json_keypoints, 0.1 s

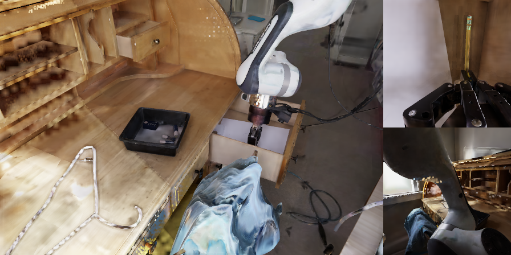R 487 -47 -123, -12 33 -94, -31 88 35, 5. Camera 148 613 525, 55 -58 -60, -73 -69 0
{"arm": {"points": [501.1, -86.7, -10.6, 490.9, -58.3, -127.4, 483.1, -36.2, -118.7]}}

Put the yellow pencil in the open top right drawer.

{"arm": {"points": [501.0, -84.4, -19.4, 490.0, -50.6, -134.5, 484.5, -32.8, -127.0]}}
